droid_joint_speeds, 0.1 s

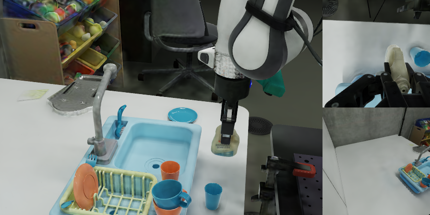R joints -24 10 -4 -162 1 172 -28, 318 -168 151, 0 0 -100, -2 100 0, 26. Camera 322 537 640, 18 -84 -51, -98 -21 0

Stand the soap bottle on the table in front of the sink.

[-0.06, 0.30, 0.06, 0.08, 0.01, 0.21, -0.01, 1.00]
